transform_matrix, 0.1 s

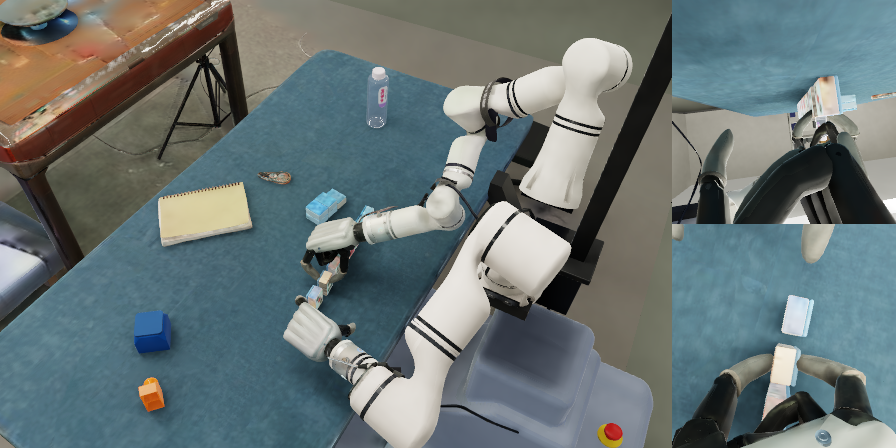R 359 105 38, -9 35 -93, 96 26 1, 18, tips 19 102 114, 11 122 136, -7 84 84, -21 82 75, -38 86 70. L 297 194 62, 10 -91 -41, 99 5 12, 95, tips 27 70 141, 33 153 142, 37 80 84, 47 79 68, 61 80 57. Camera -64 765 1093, 34 -57 -75, -86 -50 -1
right matrix: -0.248 0.964 -0.091 0.359 0.898 0.264 0.351 0.105 0.362 0.005 -0.932 0.038; gripper: 0.018; thumb: 0.019 0.102 0.114; index: 0.011 0.122 0.136; middle: -0.007 0.084 0.084; ring: -0.021 0.082 0.075; little: -0.038 0.086 0.070
left matrix: 0.087 0.991 0.099 0.297 0.419 0.054 -0.906 0.194 -0.904 0.120 -0.411 0.062; gripper: 0.095; thumb: 0.027 0.070 0.141; index: 0.033 0.153 0.142; middle: 0.037 0.080 0.084; ring: 0.047 0.079 0.068; little: 0.061 0.080 0.057

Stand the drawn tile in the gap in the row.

right matrix: -0.247 0.965 -0.089 0.359 0.898 0.262 0.352 0.104 0.363 0.007 -0.932 0.038; gripper: 0.039
left matrix: 0.087 0.991 0.099 0.297 0.420 0.054 -0.906 0.194 -0.903 0.120 -0.411 0.062; gripper: 0.101; index: 0.034 0.152 0.142
